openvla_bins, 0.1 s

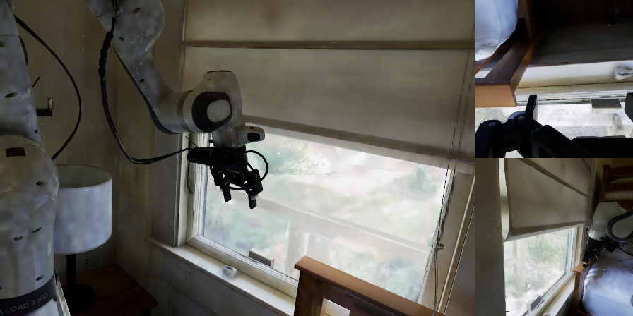R 8 124 846, 15 94 30, -72 -10 68, 88. Camera 560, 9 -97 -22

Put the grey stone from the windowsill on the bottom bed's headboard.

125 144 152 133 122 126 255
